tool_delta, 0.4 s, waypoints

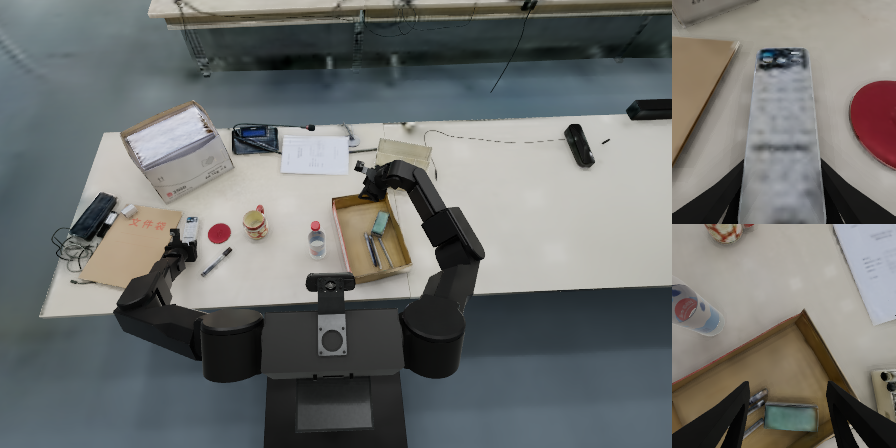R 97 1032 682, -55 82 18, 30 -1 95, 56. L -564 1257 586, -1 60 80, 100 -1 2, 47. Camera 1275, 0 88 47, 100 0 0

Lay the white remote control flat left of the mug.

R500500500500500500499 L496502500500499502521
